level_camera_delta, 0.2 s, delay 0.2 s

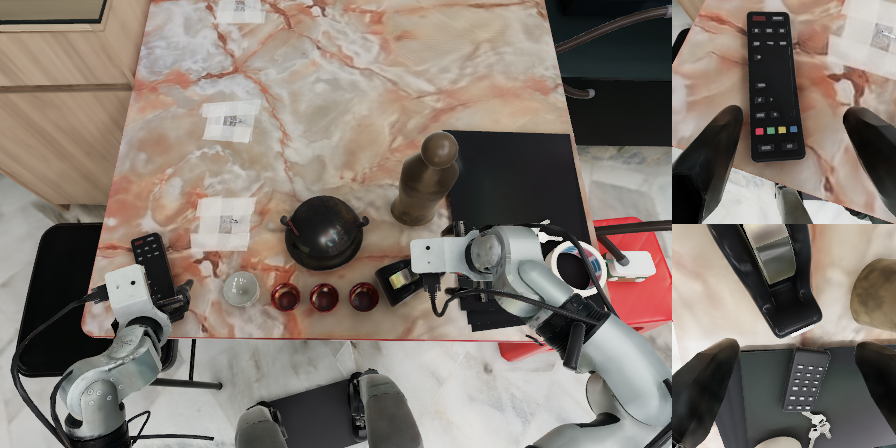R 182 653 191, -10 98 19, -4 -20 98, 74. L -275 684 149, -20 76 62, 95 0 31, 68. Camera 1080, 0 93 36, 100 0 0

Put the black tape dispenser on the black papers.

R451503494495457490501 L488505493498492498499
